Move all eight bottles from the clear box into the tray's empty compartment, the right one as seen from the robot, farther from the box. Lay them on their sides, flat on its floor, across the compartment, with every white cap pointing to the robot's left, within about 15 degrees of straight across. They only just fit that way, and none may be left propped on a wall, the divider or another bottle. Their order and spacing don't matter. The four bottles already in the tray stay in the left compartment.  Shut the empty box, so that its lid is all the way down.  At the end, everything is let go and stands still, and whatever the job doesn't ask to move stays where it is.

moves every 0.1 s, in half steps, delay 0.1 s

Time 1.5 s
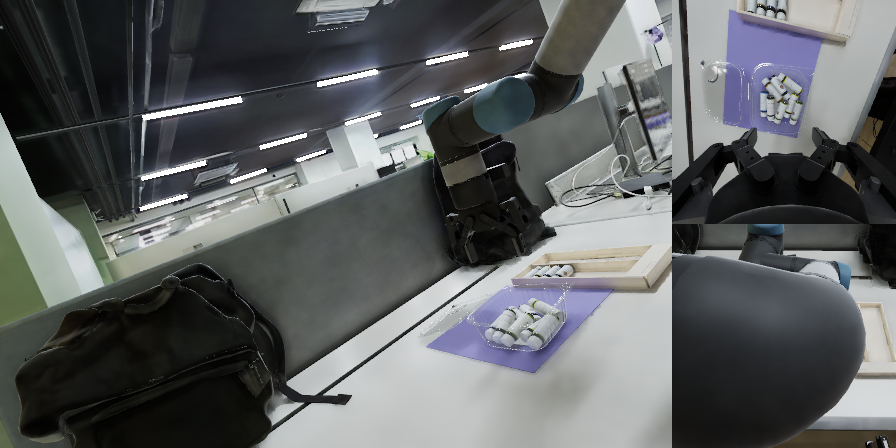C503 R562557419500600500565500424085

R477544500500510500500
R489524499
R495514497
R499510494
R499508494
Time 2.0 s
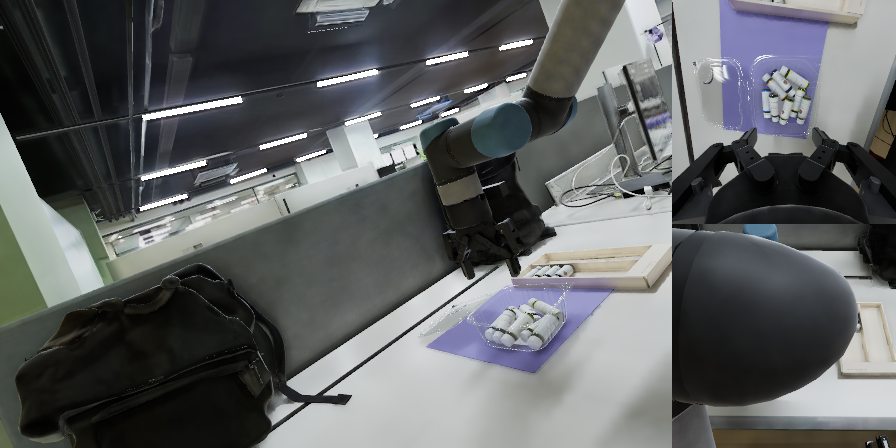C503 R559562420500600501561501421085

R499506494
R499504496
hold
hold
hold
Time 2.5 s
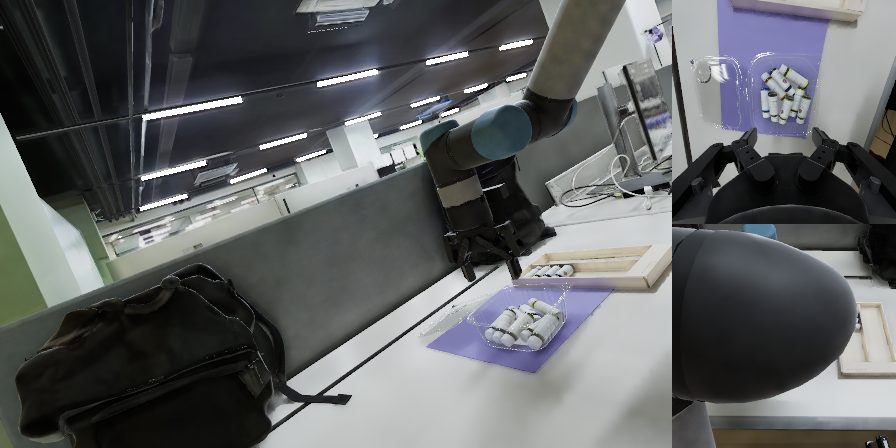C503 R559563419500600500561500421085

hold
R509510502501510496500
R527532508506532484500
R545554514513552476500
R549558515516558473500
R540546513513546478500
R527530510511532485500
R516516506506518492500
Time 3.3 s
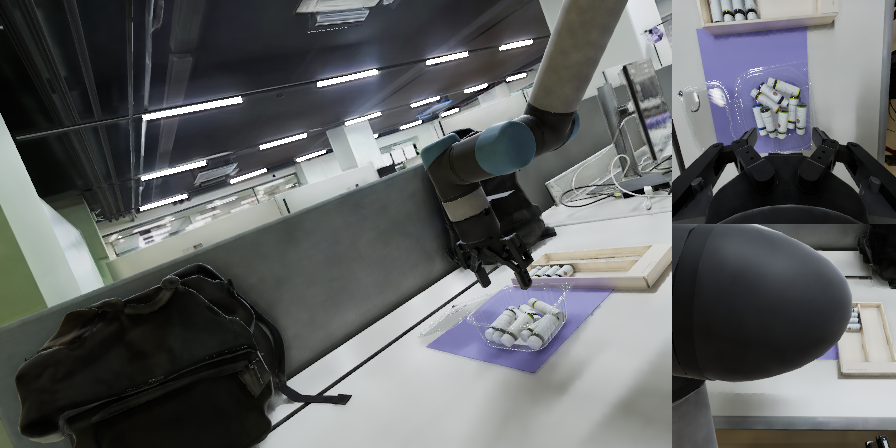C503 R565570421512599504541499409085

R507508504503508497500
R502504501
hold
hold
hold
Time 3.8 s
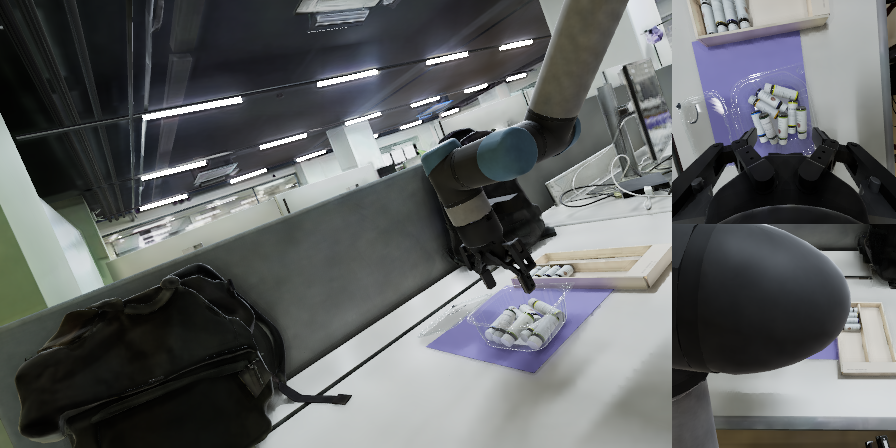C503 R566571421513599505537500407085

hold
hold
R500500500500500500460
R502502500500500500460
R502506501500500500460
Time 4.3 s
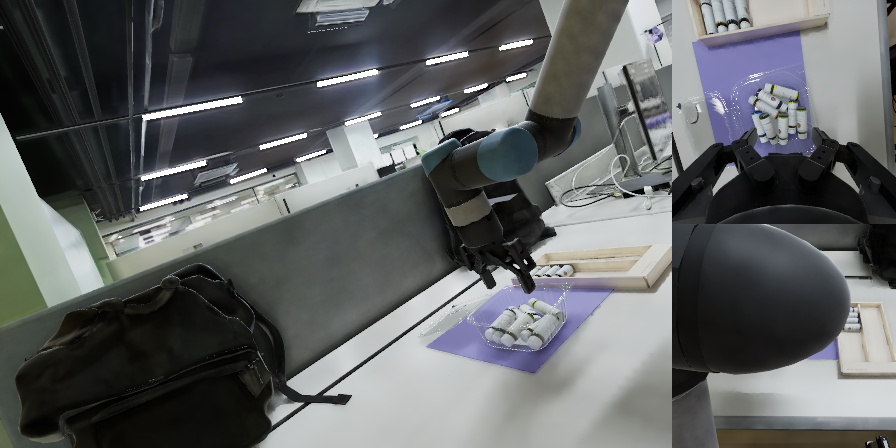C503 R566571421513599505537500407084

R502510501
R502514501500500500465
R502516501500500500480
R504522501500500500489
R507528502500502500489
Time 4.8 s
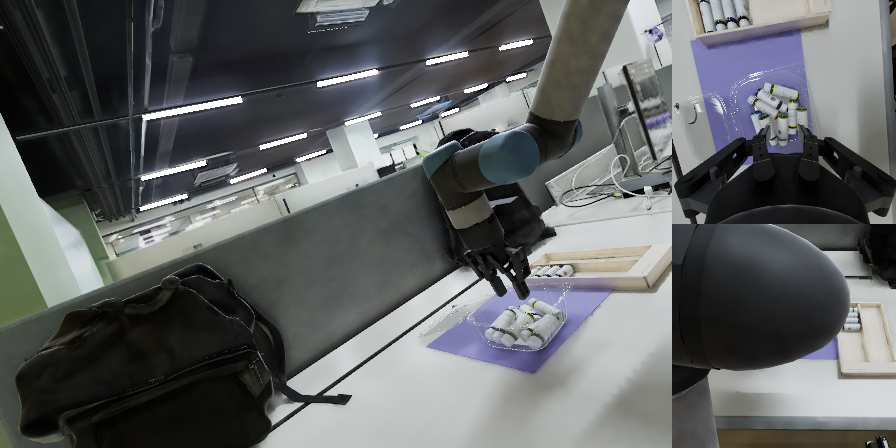C503 R566573421513599505538500407035

R507534502
R509538502
R509540504
R509540504
R509540504
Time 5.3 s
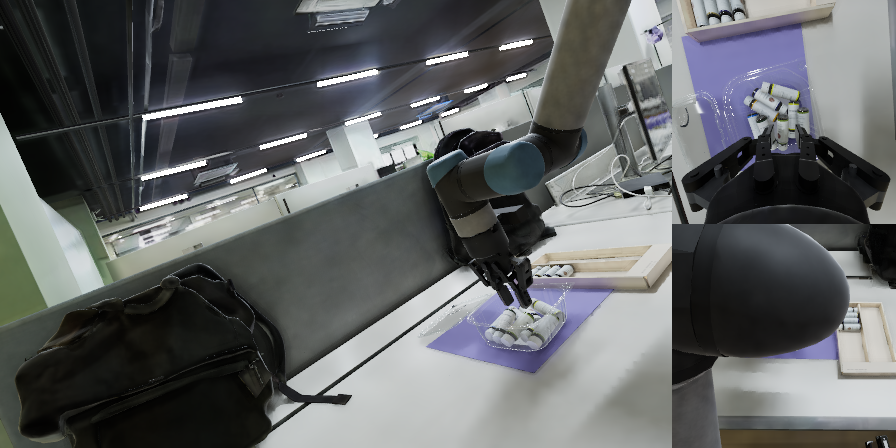C503 R566578421513599505537500407034

R507538504
R507532502
R507528502
R505522503
R505518503
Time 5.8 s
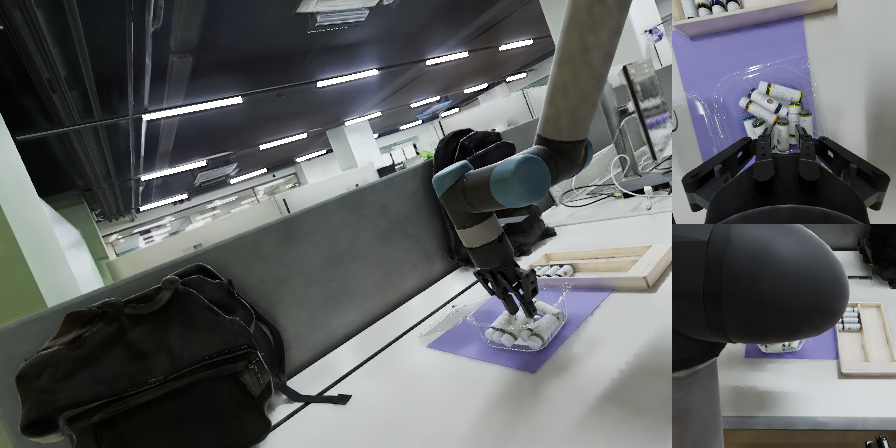C503 R567583421513599505537500407034

R505512503
R504508501
R504504501
hold
R502500501498500500466
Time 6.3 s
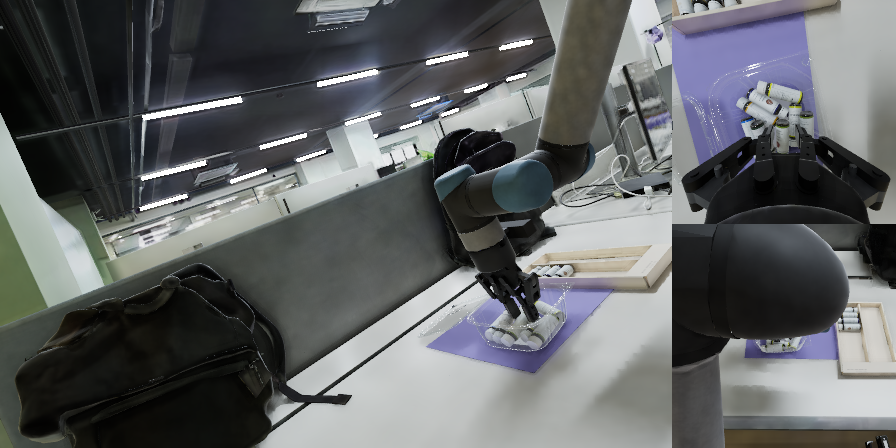C503 R567584422513599505537500407034

R502500501498500500466
R502500501498500500466
hold
R500494502500500500481
R499490502500500500481
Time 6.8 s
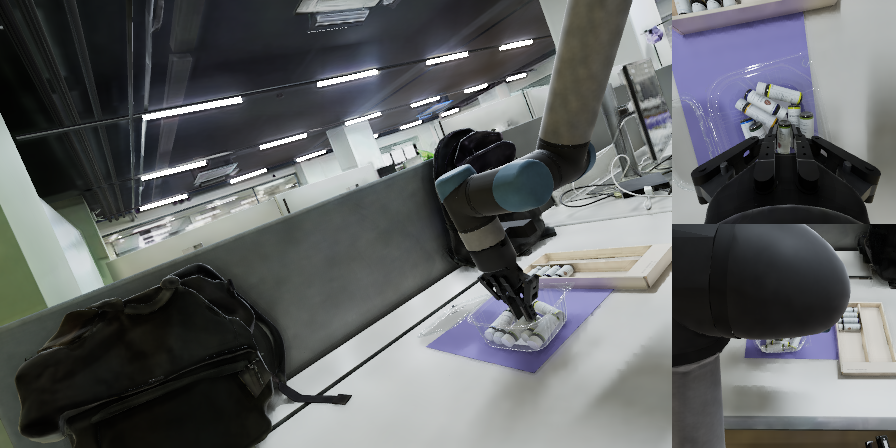C503 R568584422513599505537499407019

R499452502500500500481
R499416502
R505384505
R512362507
R512350507
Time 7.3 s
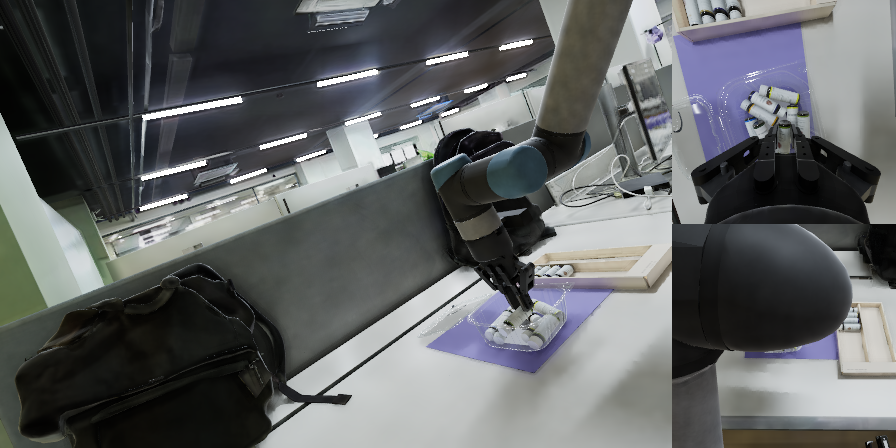C503 R568575422513599504537499407019

R510344506
R505378505
R503412503
R500446502
R499470502
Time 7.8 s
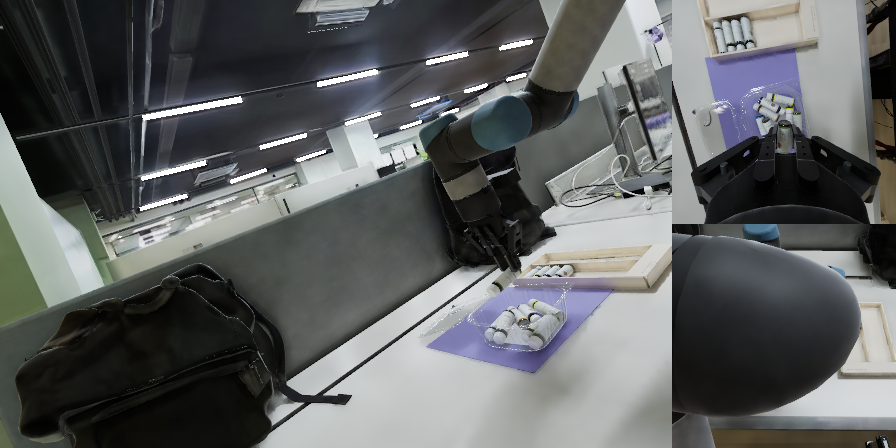C503 R570558422513599504537499407018

R499482502
R499488502
R498490500
R498494500
hold
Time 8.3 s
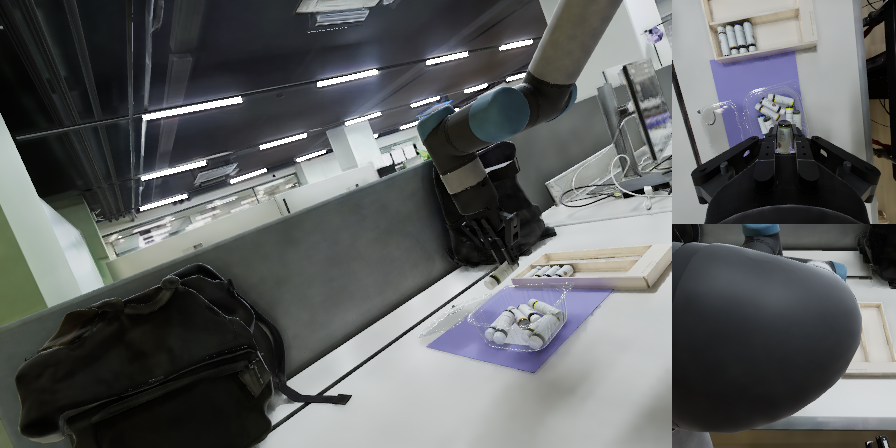C503 R570556422513599504537499407018

hold
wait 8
R510506508
R538514530493498496490
R581526562485494491490
R635540596474492488490
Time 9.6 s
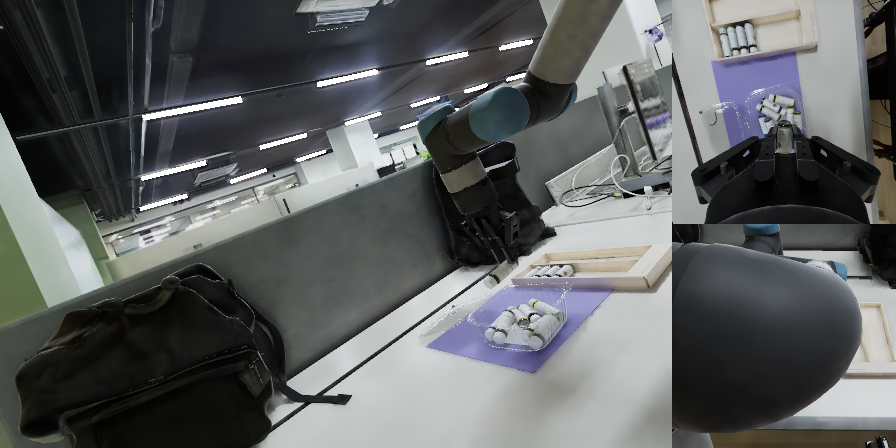C503 R573557426514599503538497407018

R689554622463488484490
R738566634453486487490
R697554605463488491490
R725560599457488494490
R742564586454488499490
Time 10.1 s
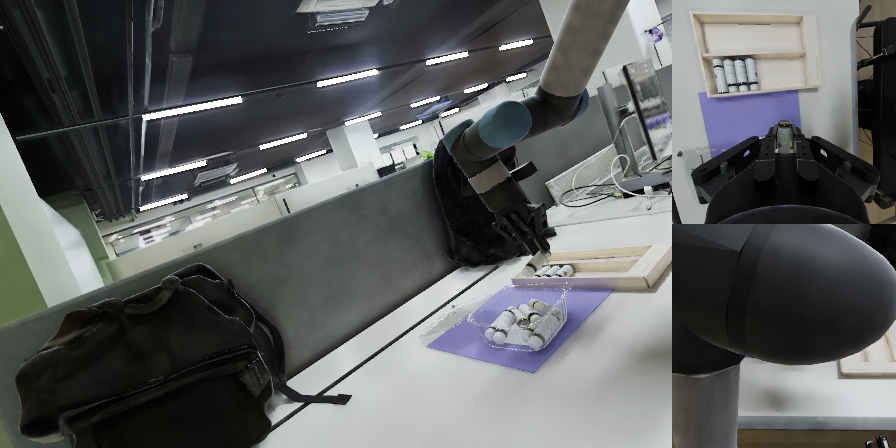C503 R599564441521597486542478412018

R695552565463490501490
R713556554460490506490
R710556540461490508490
R701552528464492511490
R667544518469494510490
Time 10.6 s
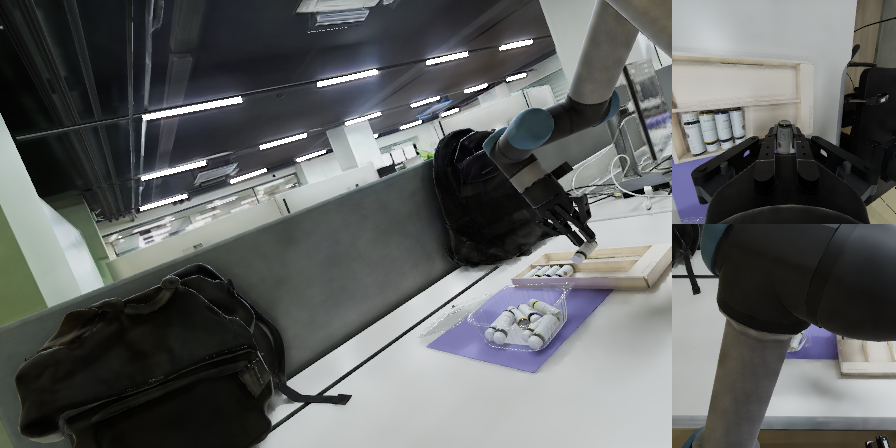C503 R631573451521592468547462421018

R618530510479496507490
R573518504487498505490
R540510502493498504490
R521504501
R512502499
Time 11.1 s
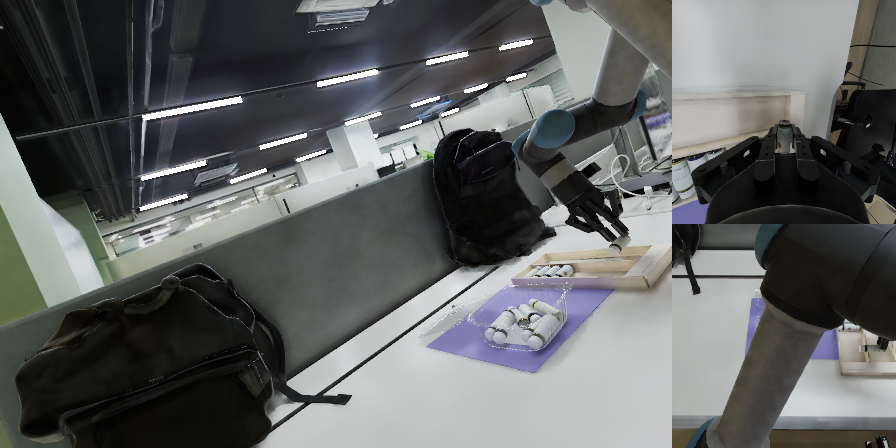C503 R644577452518590460550457425018

R508500500
R506500500
hold
hold
hold
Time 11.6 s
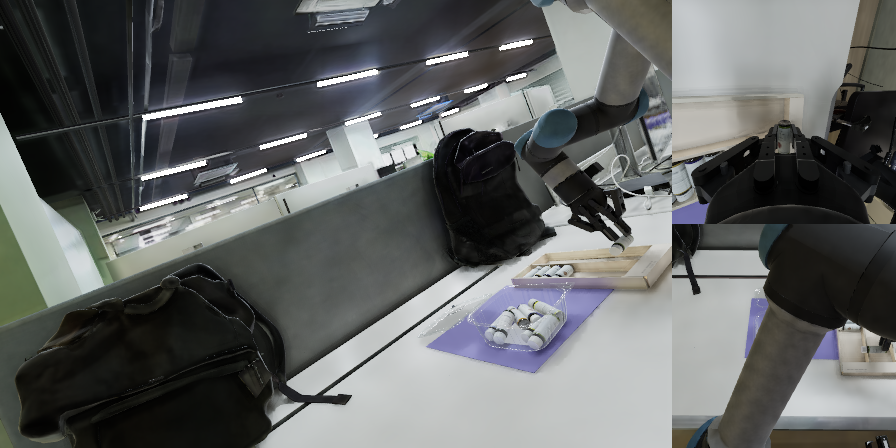C503 R646577452518590460551456426018

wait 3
R507504504499502502490
R515510511497502505490
R517510510497502505490
R524512515496502507490
R529514517494502508490
R524512515494502508490
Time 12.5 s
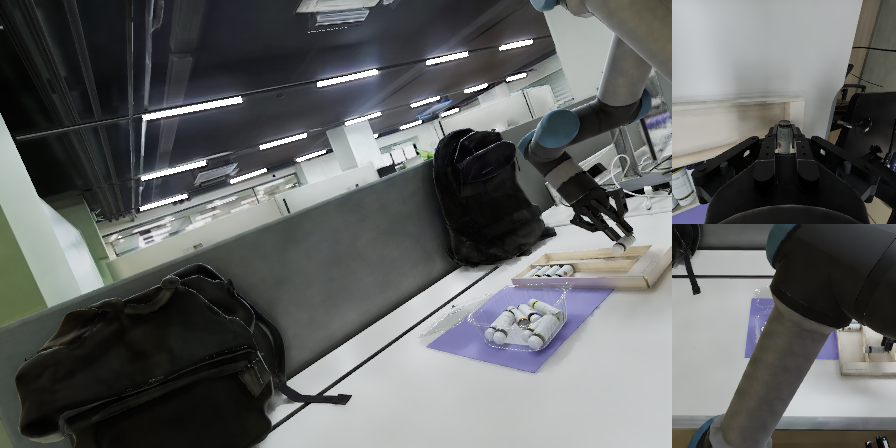C503 R648578453516589458551456426018

R527514516494502508490
R529514517494504510490
R524512515496502507490
R519516512496502507490
R512518507
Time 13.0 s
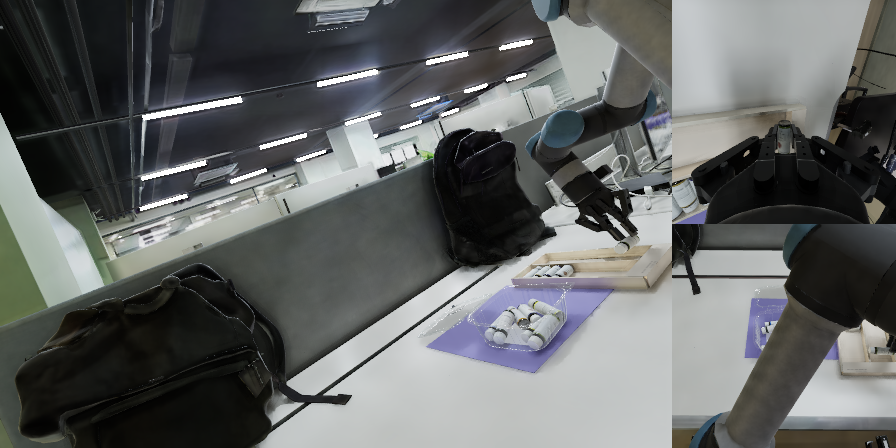C503 R652580456511589455552456426018

R510518506
R509518504
R509518502501500498490
R506518500503500495490
R503518497506500492490
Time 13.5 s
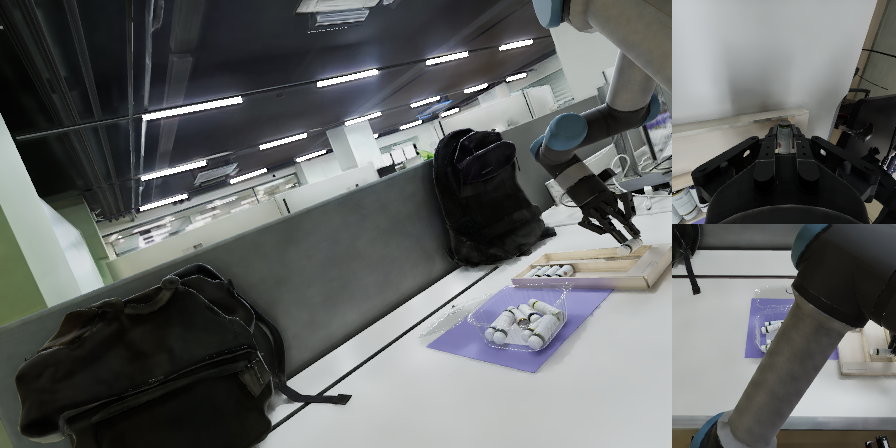C503 R653582457511589455552456426018

R499520494507500488490
R496522493507500488490
R494522493507500488490
R495516495506500490490
R495510495505500495490
